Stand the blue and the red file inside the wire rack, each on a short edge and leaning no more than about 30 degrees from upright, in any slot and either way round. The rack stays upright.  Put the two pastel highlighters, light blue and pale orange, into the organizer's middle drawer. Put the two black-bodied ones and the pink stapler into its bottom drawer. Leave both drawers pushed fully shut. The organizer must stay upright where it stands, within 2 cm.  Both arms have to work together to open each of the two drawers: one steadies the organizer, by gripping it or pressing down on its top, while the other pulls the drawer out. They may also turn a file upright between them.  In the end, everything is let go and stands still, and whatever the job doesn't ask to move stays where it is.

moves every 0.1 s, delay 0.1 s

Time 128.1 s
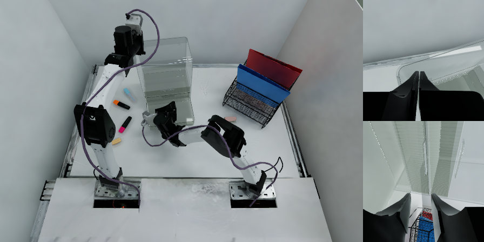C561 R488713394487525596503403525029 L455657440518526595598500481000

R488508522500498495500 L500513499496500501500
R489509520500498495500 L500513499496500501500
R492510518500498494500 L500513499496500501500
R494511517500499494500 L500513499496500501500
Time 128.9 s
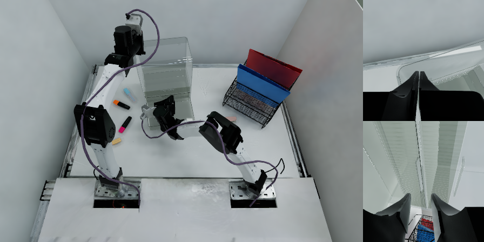C561 R485713402486524596503403524029 L455657440518526595598500481000

R494510513499499494500 L500513499496500501500
R495511510499499494500 L500513499496500501500
R495511507499499494500 L500513499496500501500
R495511505500499494500 L500513499496500501500
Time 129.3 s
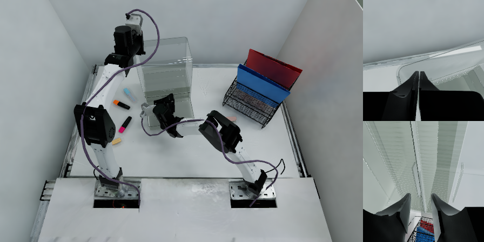C561 R485712404486524596503403525029 L455657440518526595598500481000

R495511505500499495500 L500513499496500501500
R495511505500499495500 L500513499496500501500
R495511505500499495500 L500513499496500501500
R497510504500499495500 L500513499496500501500
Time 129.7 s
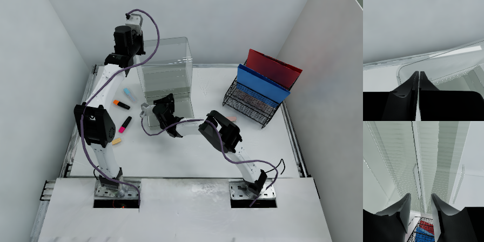C561 R484714405486525596501403525029 L455657440518526595598500481000

R499506502500499497500 L500513499496500501500
L500513499496500501500
R499496501 L500513499496500501500
R499496501 L500513499496500501500
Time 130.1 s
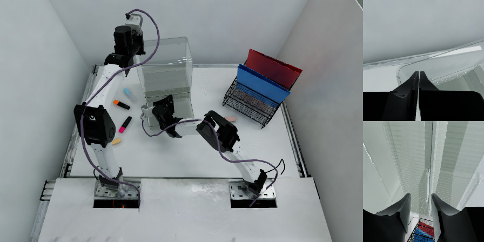C561 R484716405486526596497403526029 L455657440518526595598500481000

R499496501 L500513499496500501500
R499497500 L500513499496500501500
R500497500 L500513499496500501500
R500498500 L500513499496500501500
R500498500 L500513499496500501500
R500498500 L500513499496500501500
R500498500 L500513499496500501500
R500498500 L500513499496500501500
R500498500 L500513499496500501500
L500513499496500501500
